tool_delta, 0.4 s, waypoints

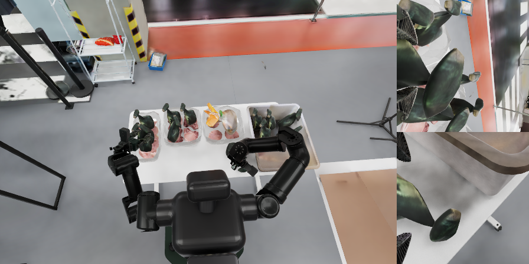R 278 1290 511, 32 89 32, -62 46 -64, 95. L -348 1151 642, 34 48 81, 94 -9 -34, 63. Camera 1374, -1 87 49, 100 1 0

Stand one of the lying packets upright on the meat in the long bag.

R500500500500500500500 L439470520504498482461
